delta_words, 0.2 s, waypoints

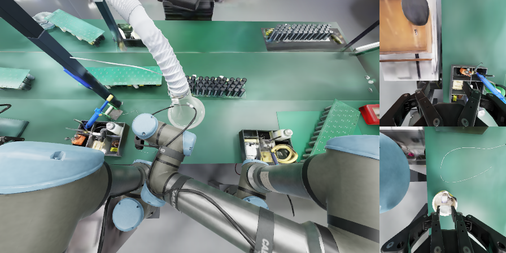R -125 650 121, 0 100 0, -1 0 100, 32. L -684 541 46, 0 100 0, 0 0 100, 87. Camera 789, 1 94 33, 100 -1 0

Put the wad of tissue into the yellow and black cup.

R right 4 down 11 tipaway 0 close 17 L right 0 tipaway 0 open 1
